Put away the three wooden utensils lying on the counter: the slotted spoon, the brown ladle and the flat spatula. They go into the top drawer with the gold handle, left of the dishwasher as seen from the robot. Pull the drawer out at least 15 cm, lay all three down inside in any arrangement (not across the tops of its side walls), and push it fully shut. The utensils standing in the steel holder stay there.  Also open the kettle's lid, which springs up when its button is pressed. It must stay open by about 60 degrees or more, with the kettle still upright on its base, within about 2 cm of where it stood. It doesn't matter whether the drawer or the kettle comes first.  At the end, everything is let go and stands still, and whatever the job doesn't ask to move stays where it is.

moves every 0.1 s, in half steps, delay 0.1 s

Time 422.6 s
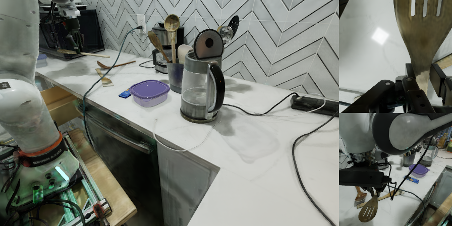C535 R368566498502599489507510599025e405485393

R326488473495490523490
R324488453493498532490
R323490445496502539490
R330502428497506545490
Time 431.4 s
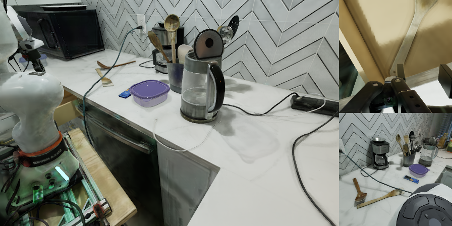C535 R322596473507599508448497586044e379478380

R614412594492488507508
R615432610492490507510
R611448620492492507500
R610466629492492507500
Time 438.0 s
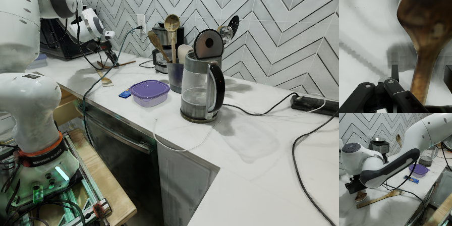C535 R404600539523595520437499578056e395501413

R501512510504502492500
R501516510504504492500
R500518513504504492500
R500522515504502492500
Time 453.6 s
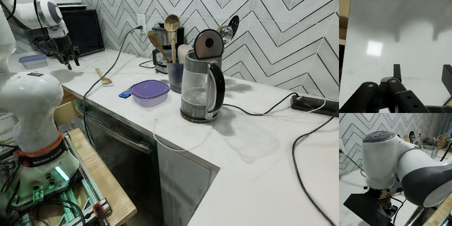C535 R360585492506600504546494588051e386478381

R582530621491570511500
R571530612493566511500
R551526595495556510500
R536522581495546510500
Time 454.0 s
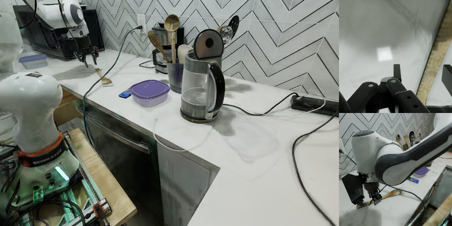C535 R378589507504600503574496567051e389483392

R514514556494530508500
R498508539494516506500
R485504526494508506500
R481502519494504506500
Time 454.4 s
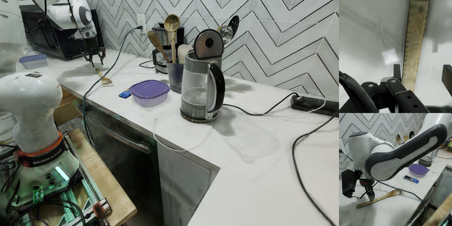C535 R383591513503600502584496555051e390487398

R482502516495504506500
R482502516495502506500
R485502517497502505500
R490500516
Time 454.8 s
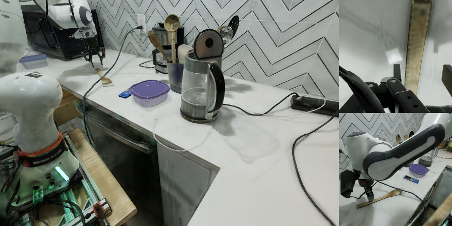C535 R382591513501600501584498554051e390488399

R497498511
R500496506
R503496501
R502496499
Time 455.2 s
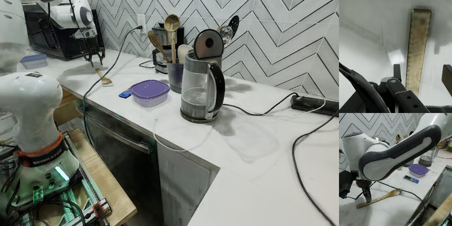C535 R381592516500600500585500553051e390489402

R501498497
R501498496
R501498496
R501498496
R501498496
R501498496
R501498496
R501498496
R501498496
R501498496
R501498496
R501498496
R501500496
R501500496
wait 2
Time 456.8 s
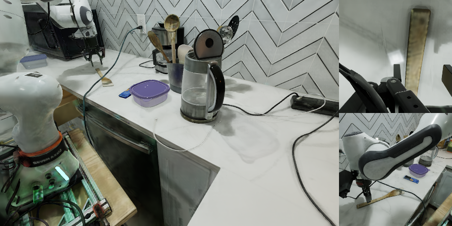C535 R381591515500600500585500553051e390489401

hold
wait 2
R503504497
R505508494
R506508492
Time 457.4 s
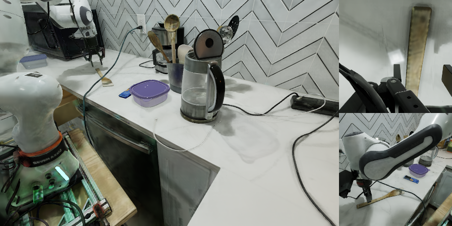C535 R381591515500600500585500553051e390489401

R506510492
R506510492
R506510494
R506510494
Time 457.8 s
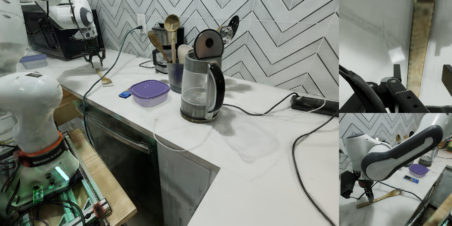C535 R382593513500600499585500553051e390488400

R508510493
R507510496
R506510494e491494492
R508510493e491494492
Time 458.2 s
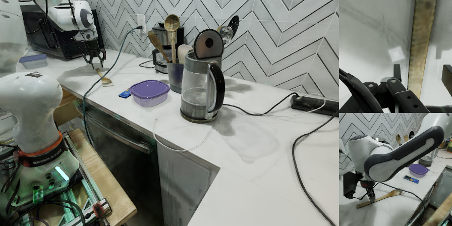C535 R383594511500600499585501553051e390488399

R506508494
R503510495
R502510493
R501510496
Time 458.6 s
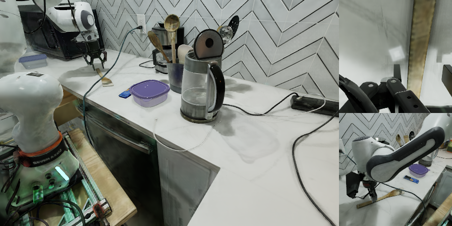C535 R384596509500600499585501553051e389487398

R501512497
R501514497
R500514500
R499516503
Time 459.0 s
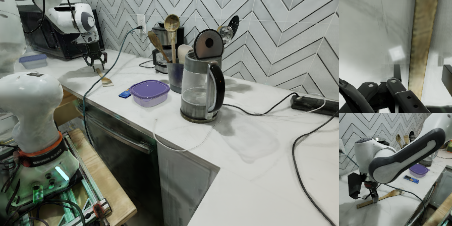C535 R385597508500600499585501553051e389486398

R497518505
R498516507
R498518507
R497520509e486508509
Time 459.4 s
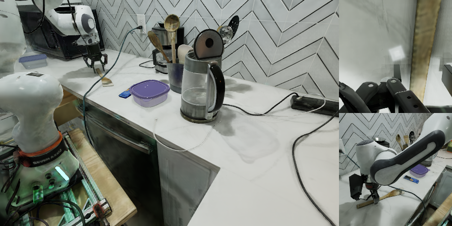C535 R385599507500600499585501553051e389486398

R497520511e485508511
R495522512
R494524514
R496528514
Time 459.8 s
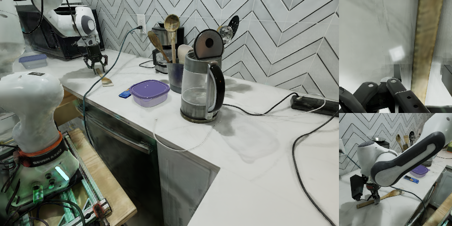C535 R385601506500600499585501553051e388486398

R497530516
R497534518
R497534518
R497538518
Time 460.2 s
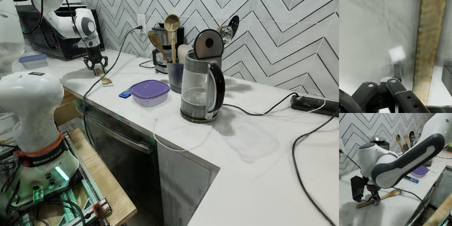C535 R385602506500600499585501553051e388487398

R500500500500500500500
hold
hold
hold
R496496501
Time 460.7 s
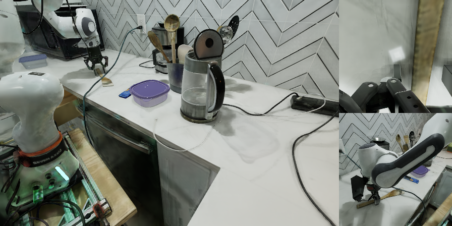C535 R386602506500600499585501553051e388487398

R496492501
R496492501
R498494501
R500496500
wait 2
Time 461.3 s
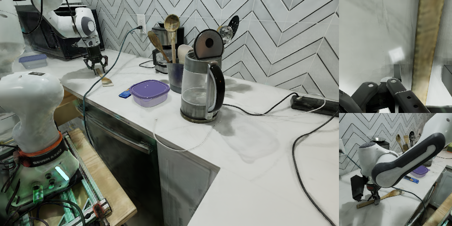C535 R385602506500600500585500553051e388486397

hold
hold
hold
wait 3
R499500503500500500460
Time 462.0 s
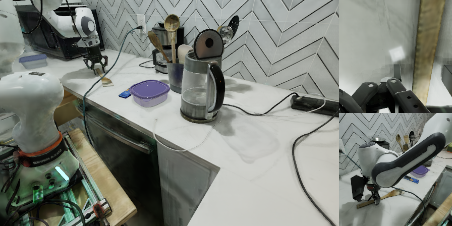C535 R385602506500600499585501553051e388486397

R499500503500500500460
R499500503500500500460
R499500503500500500460
R501500502500500500470
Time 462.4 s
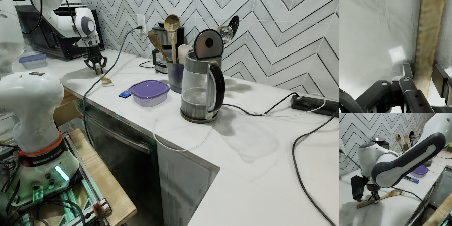C535 R385601506500600499585501553025e388486397

R501500502500500500479
R501500502500500500480
R501500502500500500480
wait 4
R501492502
R501482502
R501468502
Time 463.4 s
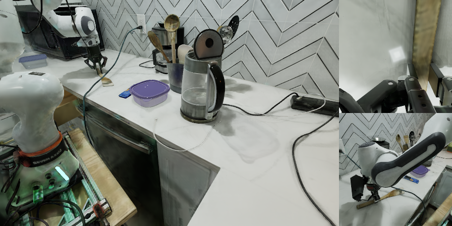C535 R385601506500600499585501553020e388486397

R500456500
R499464498
R501474496
R500488494
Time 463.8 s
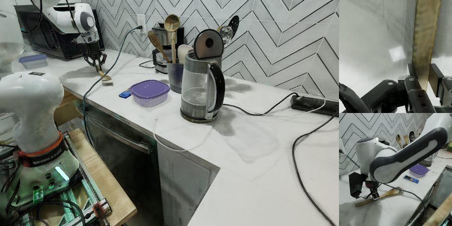C535 R385596507499600499585501553020e388486396

R500496494
R501498496
R501498496
R501498496
R501498496
R501498496
R501498496
R501500496
R501500496
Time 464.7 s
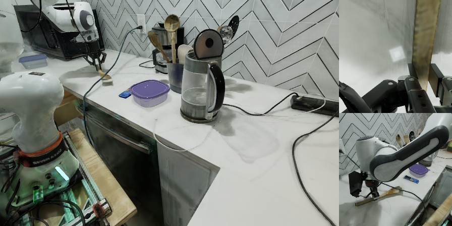C535 R385595507499600499585501553020e388485396

R501502496
hold
hold
hold
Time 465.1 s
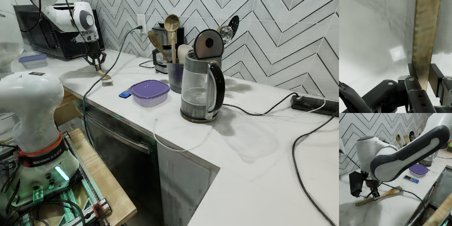C535 R385595506499600499585501553020e388485395

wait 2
R488504523504482499490
R473508542506464498490
R442510562505448496490
R419512580503438497490
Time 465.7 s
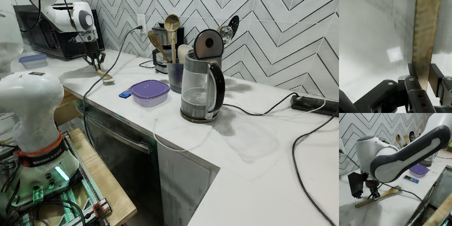C535 R383595507499600500579501561020e387485396

R391512579501438497490
R373514570499442496490
R362510540497450497490
R354506515497456499490
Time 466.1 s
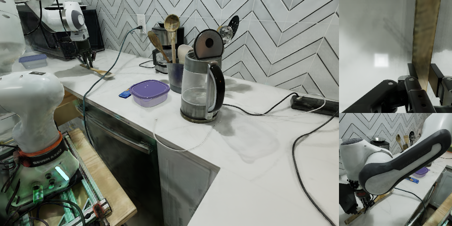C535 R366595514499600502557499582020e383489400

R353498480496460499490
R355494454496464499490
R359488427494462495490
R365484406494460494490
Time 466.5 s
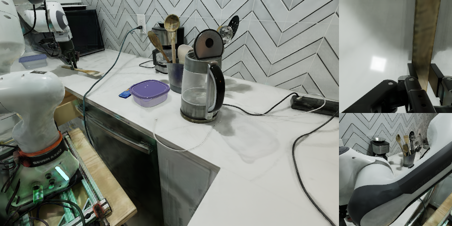C535 R341594509498600500539501592020e378490401

R371480386496458493490
R378476373495456491490
R384476365498460492490
R387476364498462492490
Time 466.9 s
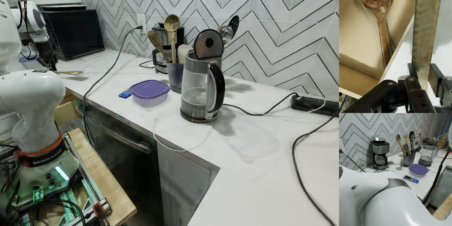C535 R318592493500600497518503598020e373487395

R389480363501472496490
R390484365502482499490
R395488374506494506490
R394492383511502513490
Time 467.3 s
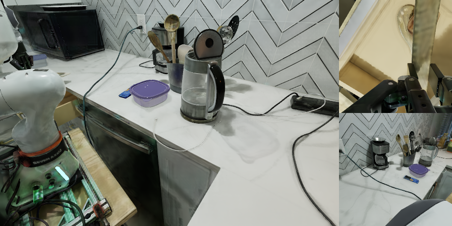C535 R298589471501600496501504600020e370483387

R407504406514508525490
R418516421515512535490
R451534457518514545490
R479548486520516550490
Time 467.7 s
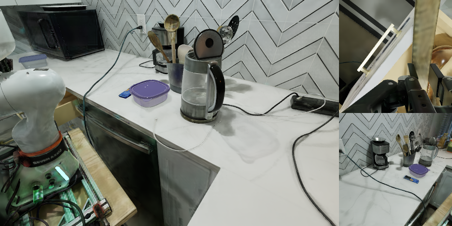C535 R282589456488599503501497600020e370480379

R519566526524514549490
R549576556528510548490
R579588582530504535490
R594594598532500521490
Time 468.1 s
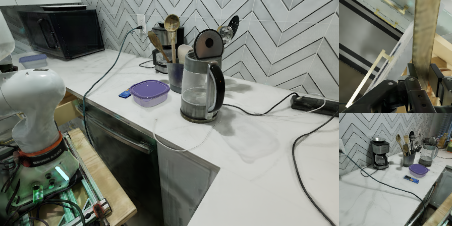C535 R283599459464592516508486599020e372479378

R594604598530490503490
R588610592531482490490
R577618570524470476490
R566622548521462466490
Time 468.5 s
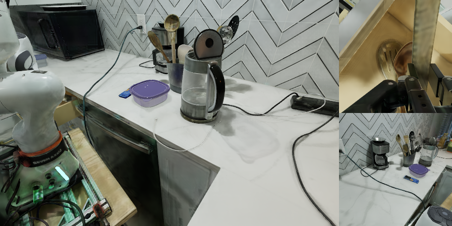C535 R300613472462588528502471596020e373482387

R554624525510454459490
R543622511499450456490
R526612502482456455490
R517606501468462453490
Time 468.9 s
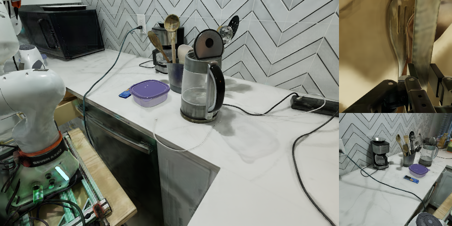C535 R312631473476594524475470592020e367488394

R502586508463476457490
R493574513464486459490
R489554518476496472490
R488540523488502481490
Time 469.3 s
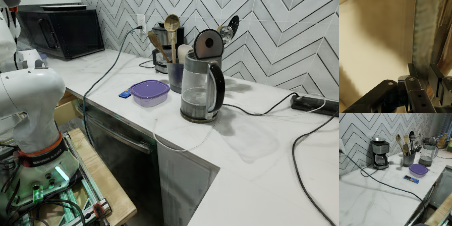C535 R315641469494600504457494590020e359494397

R492530521494504489490
R495522518498504492490
R497516516498504494490
R497514516498504494490
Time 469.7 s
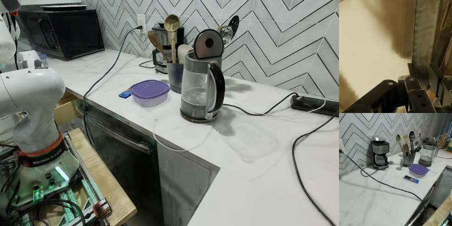C535 R314644470498600500457499590020e356497399

R495514512
R497512509
R497508505
hold
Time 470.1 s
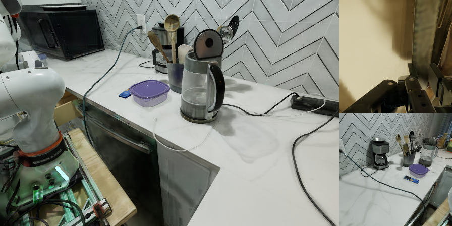C535 R313646472500600499458501591020e355499400

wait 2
R501498497
R501498497
R501498497
R501498497
R501498497
R501498497
R501498497
R501498497
R501498497
R501498497
R501498497
R501498497
R501498497
R501498497501500502520
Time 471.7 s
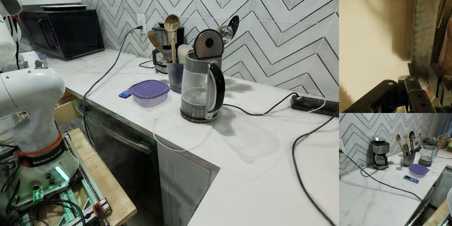C535 R313646473500600499458501591020e355499400

R501498497501500502520
R501498497501500502520
R501498497501500502513
R500496500501500502505
